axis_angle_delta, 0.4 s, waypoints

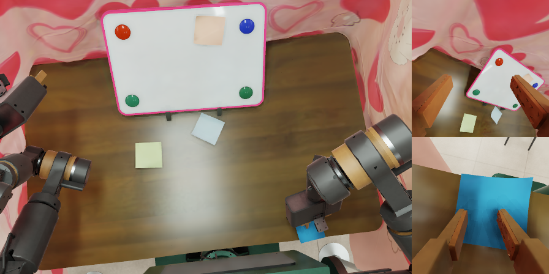R 123 -263 23, -49 -12 -87, -24 97 0, 26. L 480 346 372, 73 -19 -65, 21 -84 49, 53. Camera 199 24 1132, 17 -2 -98, -11 -99 0

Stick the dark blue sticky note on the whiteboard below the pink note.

right position: 0.0 0.0 -0.3; rotation: -0.75 -0.46 0.48 0.1; gripper: 2.6
left position: 0.0 0.0 0.0; gripper: 5.2
